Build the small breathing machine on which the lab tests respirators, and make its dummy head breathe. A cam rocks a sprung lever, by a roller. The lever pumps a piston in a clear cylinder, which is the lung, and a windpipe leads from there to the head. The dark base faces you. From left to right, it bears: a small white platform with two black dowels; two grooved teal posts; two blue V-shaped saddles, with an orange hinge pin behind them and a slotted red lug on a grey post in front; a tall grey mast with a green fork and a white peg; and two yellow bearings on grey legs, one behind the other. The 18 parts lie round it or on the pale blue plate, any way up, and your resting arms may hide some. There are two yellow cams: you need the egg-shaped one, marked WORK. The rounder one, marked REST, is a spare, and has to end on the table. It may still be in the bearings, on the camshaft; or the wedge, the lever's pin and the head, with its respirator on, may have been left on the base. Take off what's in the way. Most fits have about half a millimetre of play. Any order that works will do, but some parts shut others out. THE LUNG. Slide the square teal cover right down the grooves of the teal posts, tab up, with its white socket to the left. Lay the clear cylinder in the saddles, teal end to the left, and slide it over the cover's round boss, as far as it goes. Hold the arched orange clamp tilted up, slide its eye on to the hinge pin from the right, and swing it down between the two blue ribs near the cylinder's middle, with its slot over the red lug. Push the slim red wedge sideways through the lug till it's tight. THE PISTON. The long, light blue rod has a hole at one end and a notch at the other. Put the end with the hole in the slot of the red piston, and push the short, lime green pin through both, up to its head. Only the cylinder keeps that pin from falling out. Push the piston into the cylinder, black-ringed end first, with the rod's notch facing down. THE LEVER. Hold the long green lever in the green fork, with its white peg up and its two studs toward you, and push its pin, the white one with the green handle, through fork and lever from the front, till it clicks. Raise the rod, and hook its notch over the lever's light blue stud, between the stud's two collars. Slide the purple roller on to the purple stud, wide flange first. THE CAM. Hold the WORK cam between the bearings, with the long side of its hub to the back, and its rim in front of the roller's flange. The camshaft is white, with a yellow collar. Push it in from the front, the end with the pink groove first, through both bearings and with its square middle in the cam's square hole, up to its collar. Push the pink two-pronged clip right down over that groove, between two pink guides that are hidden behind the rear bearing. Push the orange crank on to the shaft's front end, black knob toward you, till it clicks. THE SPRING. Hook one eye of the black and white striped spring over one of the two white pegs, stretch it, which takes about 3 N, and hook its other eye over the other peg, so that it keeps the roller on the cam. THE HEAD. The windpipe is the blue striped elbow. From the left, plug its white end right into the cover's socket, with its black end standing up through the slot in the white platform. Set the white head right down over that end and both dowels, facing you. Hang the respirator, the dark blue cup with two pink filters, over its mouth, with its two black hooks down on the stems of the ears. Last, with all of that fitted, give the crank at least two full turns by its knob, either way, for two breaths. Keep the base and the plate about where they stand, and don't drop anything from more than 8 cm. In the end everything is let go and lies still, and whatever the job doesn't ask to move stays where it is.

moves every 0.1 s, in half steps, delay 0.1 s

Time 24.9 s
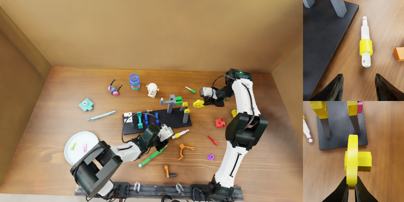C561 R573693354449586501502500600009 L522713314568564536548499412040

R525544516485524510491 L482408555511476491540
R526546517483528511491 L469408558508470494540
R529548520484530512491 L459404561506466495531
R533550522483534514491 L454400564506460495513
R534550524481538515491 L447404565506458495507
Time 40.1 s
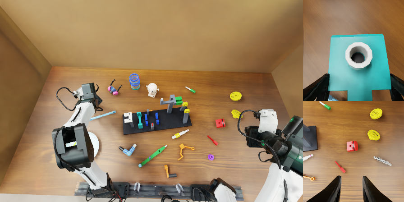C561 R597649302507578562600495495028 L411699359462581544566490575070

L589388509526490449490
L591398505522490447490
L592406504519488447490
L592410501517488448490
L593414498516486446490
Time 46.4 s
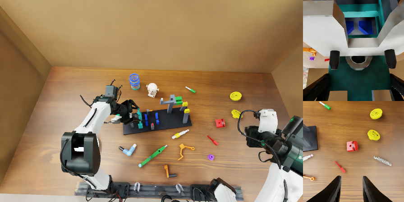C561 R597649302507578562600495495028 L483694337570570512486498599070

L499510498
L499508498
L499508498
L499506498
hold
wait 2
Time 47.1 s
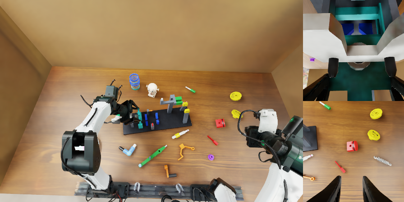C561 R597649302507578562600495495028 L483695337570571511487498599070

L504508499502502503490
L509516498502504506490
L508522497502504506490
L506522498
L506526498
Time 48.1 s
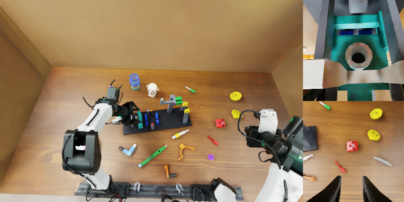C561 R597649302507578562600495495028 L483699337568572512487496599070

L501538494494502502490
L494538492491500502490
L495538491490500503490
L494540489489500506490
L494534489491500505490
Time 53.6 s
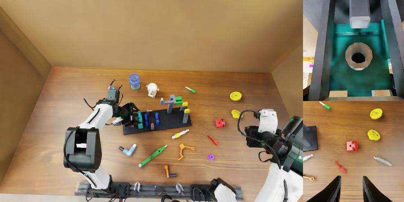C561 R597649302507578562600495495028 L483702337569572511487497599070

L500502500500500500520
L500500500500500500514
L499490506
L499486506
L499488506
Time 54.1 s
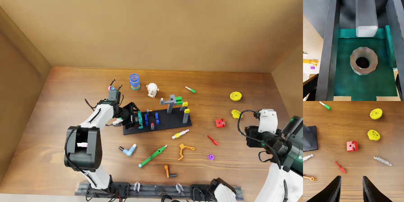C561 R597649302507578562600495495028 L483704336568573509487499599088

L484448515513500497500
L469408525523498497500
L458380528530504502500
L450364530535510505500
L456366525541522510500
L460372524545530515500
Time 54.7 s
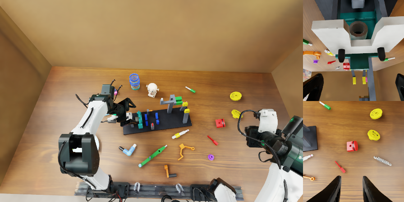C561 R597649302507578562600495495028 L477688336567574510491494599089

L466394527546534520500
L466416532543536519500
L467428529543534522492
L467434529541534523492
L473440524541536523495
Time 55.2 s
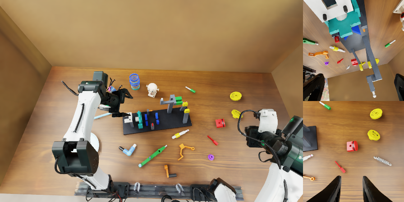C561 R597649302507578562600495495028 L473670339561578513515473595082

L479444525543538525500
L484452525543540525500
L486456527541538523500
L488464527540540525500
L488468527538538526500
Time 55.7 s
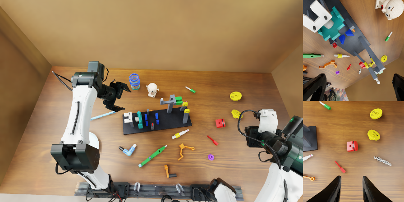C561 R597649302507578562600495495028 L470660342554582519539456581081

L488472533538538526500
L486476534538538526500
L487482541540538527500
L488484546541538529500
L489488550539538530500
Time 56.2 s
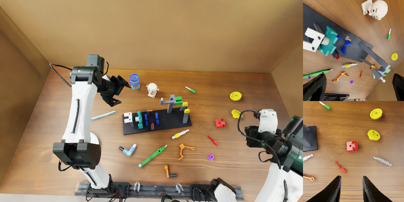C561 R597649302507578562600495495028 L468656348547585525561448560081

L487492554539536530500
L488498558538536529500
L489502560536536530500
L491506563538536531500
L493508565536538533500
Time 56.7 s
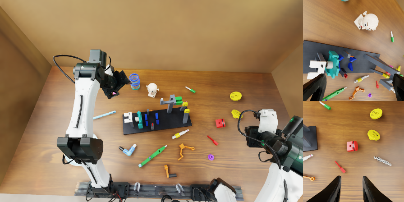C561 R597649302507578562600495495028 L467657357541585533578449536081

L493522565533536532500
L492534567529536533500
L494550566526536533500
L495564565522536534500
L495548542516526526500
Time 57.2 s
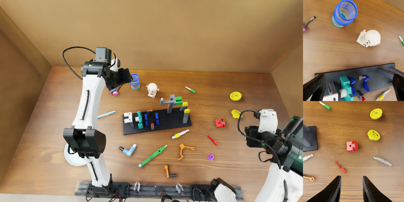C561 R597649302507578562600495495028 L466663371534584542591459509081

L498552540514526527500
L501552553520528528500
L505564565522532531500
L506580562519532534500
L502564542514526527500
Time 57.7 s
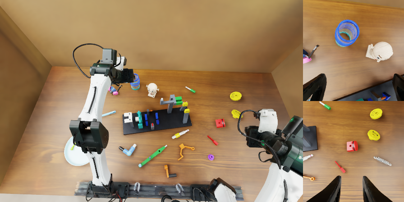C561 R597649302507578562600495495028 L467671382529582549596474488081

L504562537514524527500
L506556543517524528500
L507554538514522524500
L504562528509520524500
L497554525507516522500
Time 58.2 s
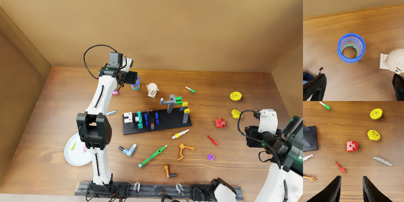C561 R597649302507578562600495495028 L470682392525580555595490471081

L497546525508514519500
L496538518504512515500
L501536514502508512500
L503532513501506507500
L504528515502504506500
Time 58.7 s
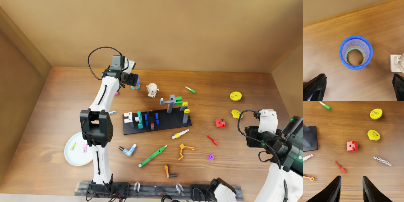C561 R597649302507578562600495495028 L469687395523579556594498465081

L505526516
L505526516
L505526516
L504518518
L502508516
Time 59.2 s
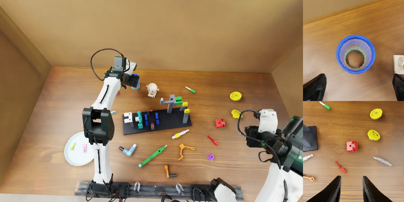C561 R597649302507578562600495495028 L470693396522581555593498464081

L502496516505502503500
L502490516507502502500
L502490516507502502500
L501490514507502502500
L502490512505500503500
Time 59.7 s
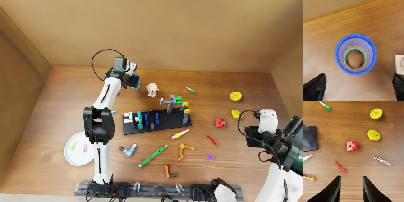C561 R597649302507578562600495495028 L470693397522580555593499464081

L501494507
L501496504
hold
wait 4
L499512511500502497500
L499524521
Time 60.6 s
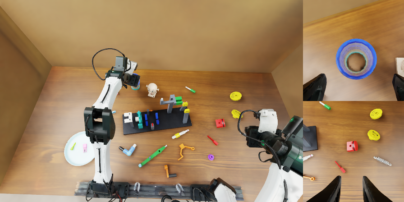C561 R597649302507578562600495495028 L471693398522580557593501464081

L506534523500504497500
L509536518499506498500
L510522510499506498500
L509512511500502497500
L509506511
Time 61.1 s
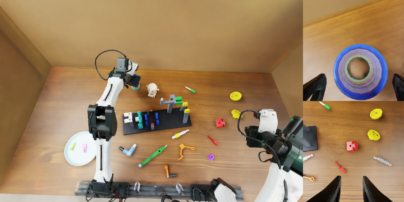C561 R597649302507578562600495495028 L471699402521580556593501463081

L507508509
L508512507498500497500
L508514507
L508510504
L507514502
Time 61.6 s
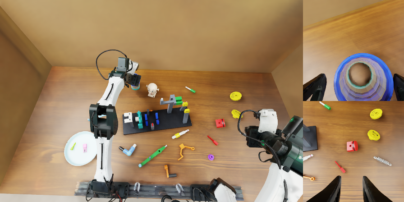C561 R597649302507578562600495495028 L472701405522579557593502463081

L507514502
L506512501496500498491
L505510496496500498491
L505504496499500498495
L503502495
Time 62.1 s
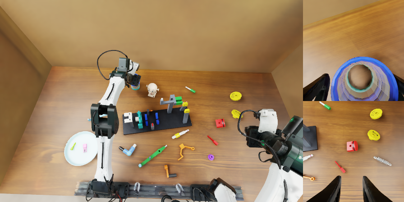C561 R597649302507578562600495495028 L472702406522579557593502462073

L503502495
L504506492
L503506490496500498492
L501506492496500498493
L501504492
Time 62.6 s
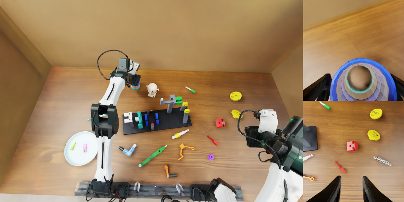C561 R597649302507578562600495495028 L472702406522579557593502462067

L502504493
L501500494
L502498496
L502498496499500498481
L500498497499500498481
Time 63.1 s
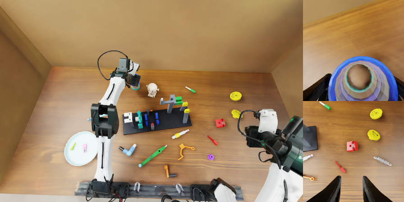C561 R597649302507578562600495495028 L473703406522580556593501462058

L499496498500500500489
L499498498500500500489
L499496498500500500489
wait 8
R491488520502498509500 L499480498
R483476539504496518500 L499460496498500501490
R472474548505494522500 L508434491506506501490
R460484547504492528500 L519408495517512502490
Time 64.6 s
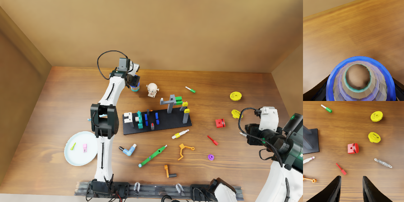C561 R596647305505578563600497495028 L472703402522583552593499462058

R455492540501494530500 L530384496527516502490
R462486530503496523500 L533388497527516502490
R456484532501494527500 L538386490532520505490
R449488538500492533500 L539394485535524508490
R447490539499492534500 L535406480532524511490
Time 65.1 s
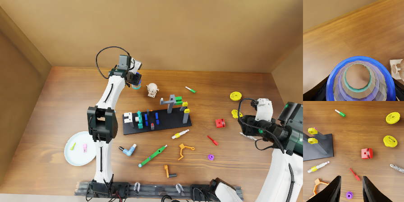C561 R590647313489578561599514500028 L477689398525578557589505455058

R440492540497490538540 L540402476536526513490
R431488542495490542540 L542400472540526515490
R442488533497492535527 L534414478534522514490
R439490533493492536509 L533416474535520515490
R435488534493490539500 L532416470539520517490
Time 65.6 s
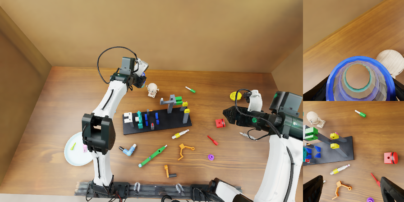C561 R581648320471577557594533503073 L485678391530571564581517444058

R442488530493490533500 L523430474534516517490
R440490527490490536500 L526424469536518517490
R433486528489490537500 L525420464539518517490
R440486524490490533500 L520432467535514515490
R437488524487490536500 L523428461536516517490
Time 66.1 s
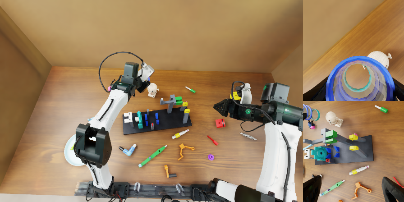C561 R570649326452573549585553506075 L492670380534562571570534437058

R435486524486490537500 L524428456539516517490
R439484523488490533500 L519436459535514515490
R438486521486490534500 L521434455535514515490
R433484522485488535500 L519434449538514516490
R438484518486490531500 L515440455535514515490
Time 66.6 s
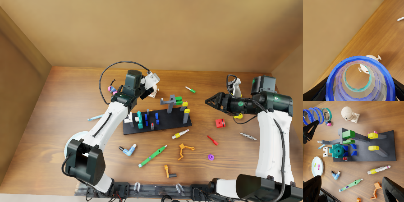C561 R561648330436567539574568504075 L497663368538552576560549437058

R435484518483490534500 L514438450537514514490
R434482519482490535500 L513440446538514516490
R437482517484490531500 L513446449535512515490
R437484517479488532500 L512444444537512514490
R433482515478488533500 L510444441540514515490
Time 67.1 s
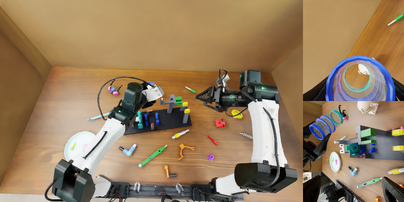C561 R550648334424559528561579500075 L500657354544542580548564440058

R437482517481490531500 L506450447535510515490
R434482517479490532500 L505446445537510514490
R430478518476490531500 L502444442540510515490
R436478515478490530500 L500450449536510513490
R427478514474490531500 L504434456538508513490
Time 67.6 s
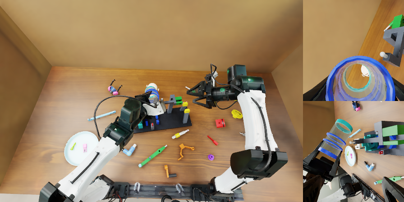C561 R540647338415550517549587493075 L502652340549532581537576447058

R420474518470490534500 L506422459543508512490
R405470519463488534500 L502424458541506510490
R407470518462488533500 L494432464536502510490
R430474512469492525500 L491450479526498507490
R443470499472494520500 L495464497519496505490
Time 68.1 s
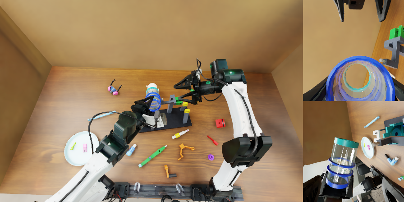C561 R524644342407536502535591477075 L503642329555519582528588461058

R453466492477496516500 L495476507512494503490
R452466487480494513500 L497480510511496501490
R459472487482496512500 L497476510510496500490
R464482493487496510500 L499474508510496500490
R468490495491498507500 L499472508510496497490
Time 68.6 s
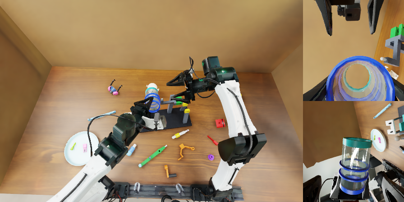C561 R517640341405531498530591470075 L502642328554518582526589463058

R468496489491496505500 L499474508509496498490
R472498484488496504500 L501482507504498499490
R474494483492496503500 L501486504
R475494484495498504500 L502486503
R478490482 L502486503
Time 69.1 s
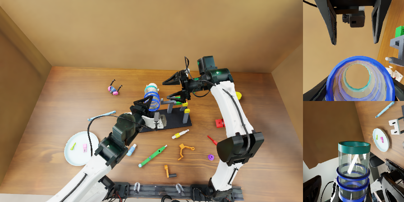C561 R513642342405530497529590467075 L502641329553516583526590466058

R483486478495498504500 L502488503
R488484479 L501492502
R491484482
R491486482
R491486482
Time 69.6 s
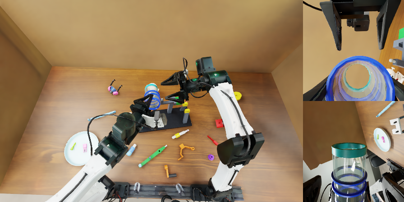C561 R512642342404529497528589465075 L502639330553515584527590467058

R491486482
R492484486
R495488491
R498494497
hold
